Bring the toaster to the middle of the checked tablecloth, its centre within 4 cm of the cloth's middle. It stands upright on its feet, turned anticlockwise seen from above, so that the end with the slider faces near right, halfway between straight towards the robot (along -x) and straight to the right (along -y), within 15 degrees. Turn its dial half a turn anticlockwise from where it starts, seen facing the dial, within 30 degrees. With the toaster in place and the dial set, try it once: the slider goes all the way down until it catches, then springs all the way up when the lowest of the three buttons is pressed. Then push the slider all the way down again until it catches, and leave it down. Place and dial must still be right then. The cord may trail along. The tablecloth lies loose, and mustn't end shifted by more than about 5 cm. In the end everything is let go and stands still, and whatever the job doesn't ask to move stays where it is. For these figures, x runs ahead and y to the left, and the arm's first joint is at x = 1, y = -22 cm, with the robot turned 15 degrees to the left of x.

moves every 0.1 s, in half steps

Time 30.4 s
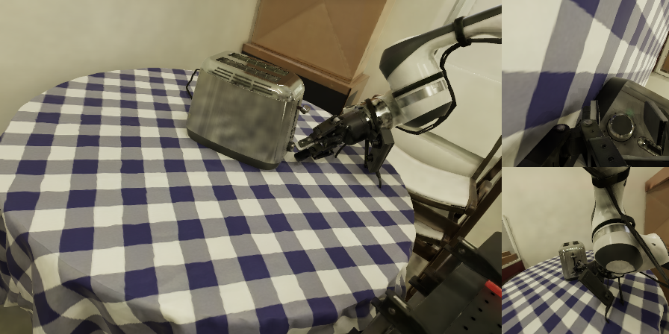C534 R550586406419546465471416454046e642471352

R489494512493502504500
R492496510495502503500
R494500506
hold
hold
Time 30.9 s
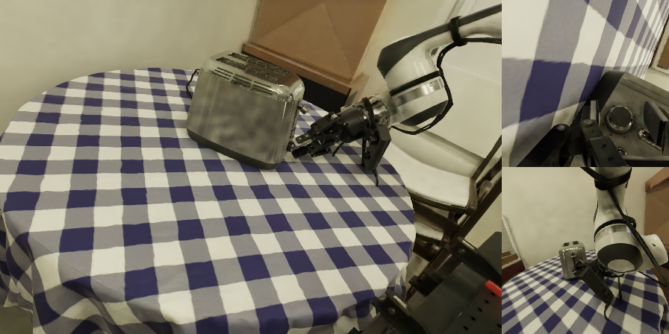C534 R548585408418544465472414457046e641472353

hold
hold
hold
hold
R502498499500500500460
R502498499500500500460
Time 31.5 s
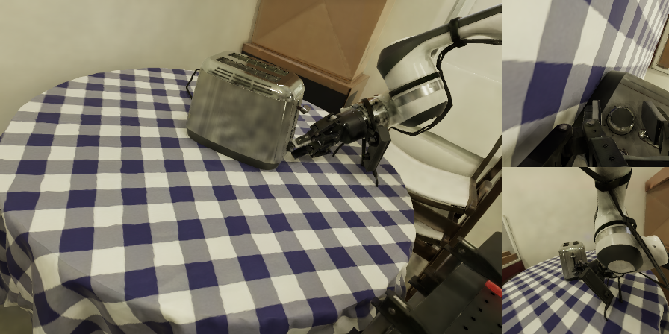C534 R548585408417544465472414457038e641472353

R502498499500500500460
R502498499500500500468
R503502501516498492476
R506504501532496486476
R507506500549494480476
